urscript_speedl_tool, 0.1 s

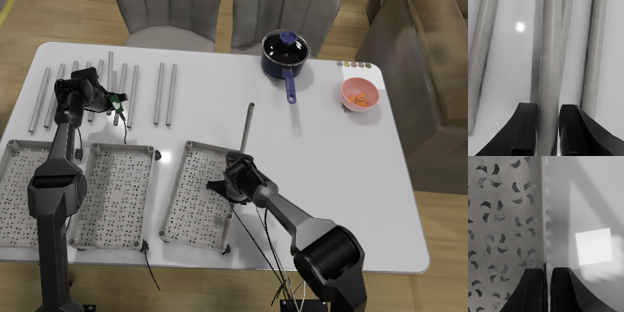R 71 861 342, 2 99 11, 98 0 -19, 2. L -313 859 628, 7 87 48, 98 -16 14, 13. Camera 919, 7 88 48, 100 -8 0

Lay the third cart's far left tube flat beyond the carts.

speedl(in_tool([0.000, 0.000, 0.000, 0.00, 0.00, 0.00]), a=5) # right
rq_move(255) # right
speedl(in_tool([-0.003, -0.026, 0.014, 0.09, 0.01, 0.24]), a=5) # left
rq_move(255) # left
